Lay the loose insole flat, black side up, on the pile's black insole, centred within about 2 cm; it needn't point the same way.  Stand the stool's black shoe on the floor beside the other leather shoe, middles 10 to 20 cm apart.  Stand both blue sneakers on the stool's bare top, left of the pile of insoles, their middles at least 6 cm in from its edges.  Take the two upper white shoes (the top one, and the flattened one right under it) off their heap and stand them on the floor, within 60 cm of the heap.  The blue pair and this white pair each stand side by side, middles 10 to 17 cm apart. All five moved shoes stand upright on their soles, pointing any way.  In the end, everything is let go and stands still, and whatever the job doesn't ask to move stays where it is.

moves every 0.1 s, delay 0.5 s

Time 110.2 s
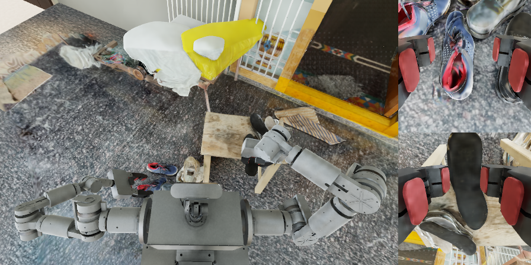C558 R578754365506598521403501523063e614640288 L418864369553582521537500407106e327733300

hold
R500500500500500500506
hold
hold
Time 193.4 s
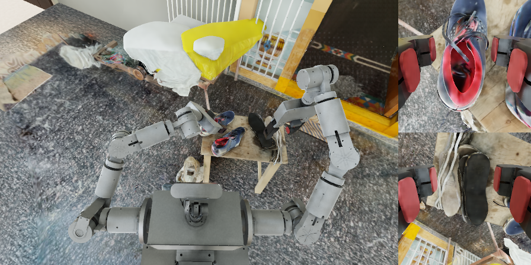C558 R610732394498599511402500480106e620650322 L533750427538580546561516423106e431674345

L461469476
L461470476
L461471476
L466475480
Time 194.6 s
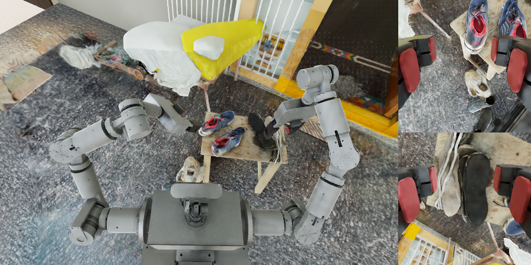C558 R610732394498599511402500480106e620650322 L496714405538580546562515423106e396655332

L499503501499499500500e501501502
L495514504497497501500e502504506
L489528507496494503500e503508512
L484542510495492504500e505513518
L480553511493490505500e506517522
L477561511492487506500e510522526
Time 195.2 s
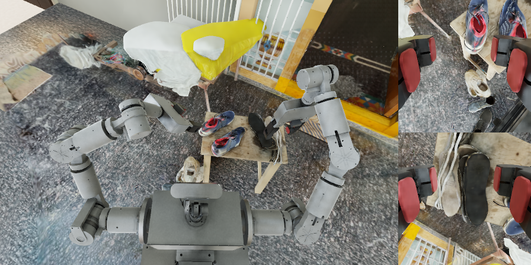C558 R610732394498599511402500480106e620650322 L496714405538580546562516423106e397655332

L475568509493486507500e511527529
L475572506494485507500e511532530
L476573503494485507500e512536529
L478573499495486506500e513540528
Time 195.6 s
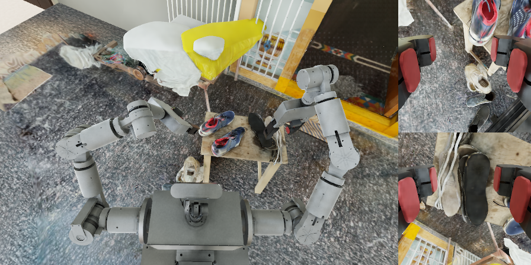C558 R610732394498599511402500480106e620650322 L491728408530585544568513428106e399660338

L481572495496486506500e513544526
L486569491498486505500e515548524
L492566488499487503500e514550520
L499563483499488501500e513551516
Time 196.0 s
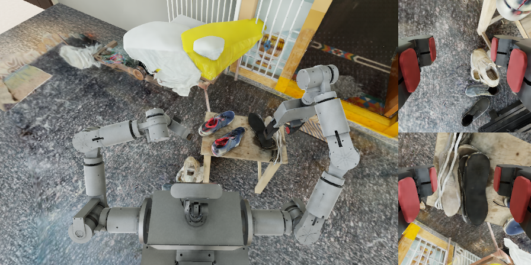C558 R610732394498599511402500480106e620650322 L482753411514590540580514441106e403670348

L504557480501488499500e513551512
L509551477501490497500e511550508
L514545476501491495500e511548504
L517537475501491494500e511544500
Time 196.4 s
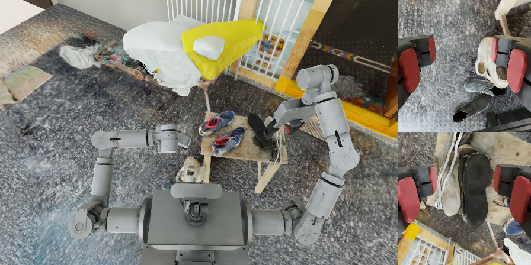C558 R610732394498599511402500480106e620650322 L473787409497593536590518461106e410691360

L519531475501491494500e512540498
L519527475500492493500e510536496
L518521478500493493500e507531495
L516516481500495494500e507524495
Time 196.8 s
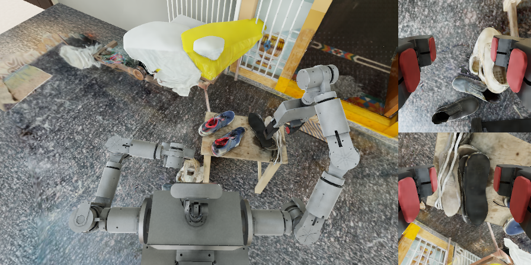C558 R610732394498599511402500480106e620650322 L475808402493593536595517475106e415709365

L512510487500496496500e505516496
L507505492500497498500e504510497
L502501497e501504499
hold
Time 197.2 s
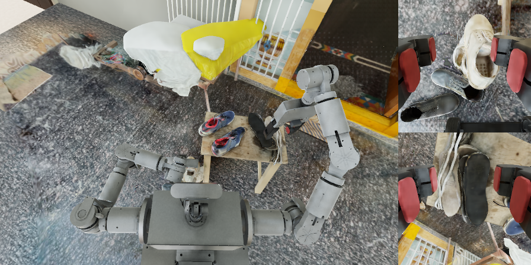C558 R610732394498599511402500480106e620650322 L483823390498593537599506489106e420727364

hold
hold
hold
hold
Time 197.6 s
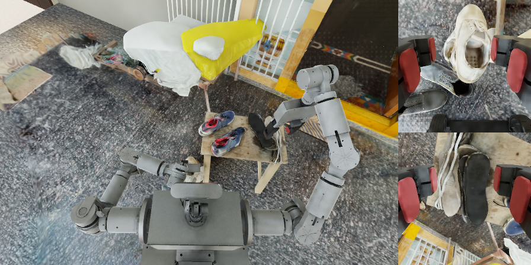C558 R610732394498599511402500480106e620650322 L487827384501593536600501494106e422734362

hold
hold
hold
hold
hold
